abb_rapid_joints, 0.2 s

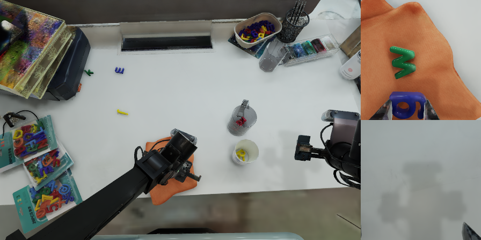R joints -11 70 64 -53 -1 -1, 298 -360 168, 49 -9 -87, -19 -98 0, 88. L joints -44 108 79 -44 -5 -15, 293 15 52, 23 -15 -96, -51 -86 2, 29. Camera 158 11 755, 37 -3 -93, -6 -100 0
T_ROB_R: MoveAbsJ [-11.3,69.6,64.3,-53.4,-1.1,-0.7], vmax, fine, tool0;
T_ROB_R: g_MoveTo 87.6;
T_ROB_L: MoveAbsJ [-44.0,108.2,79.1,-44.4,-4.7,-14.6], vmax, fine, tool0;
T_ROB_L: g_MoveTo 28.8;

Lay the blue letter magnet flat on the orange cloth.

T_ROB_R: g_MoveTo 87.3;
T_ROB_L: MoveAbsJ [-46.0,106.8,76.8,-43.2,-6.1,-16.6], vmax, fine, tool0;
T_ROB_L: g_MoveTo 24.7;
